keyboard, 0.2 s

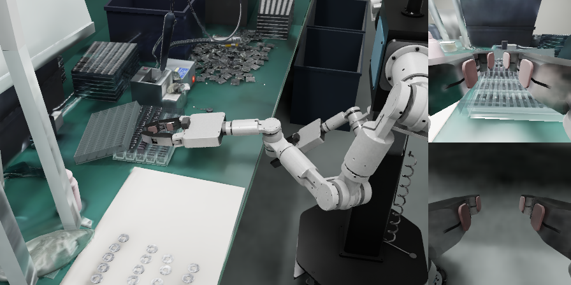R 297 1583 2097, -73 67 14, 19 0 98, 101. L -243 1073 1561, -97 17 16, 16 2 99, 32. Base. Camera 1165, 0 58 81, 100 0 0

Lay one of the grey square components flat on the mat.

L> f1 x3
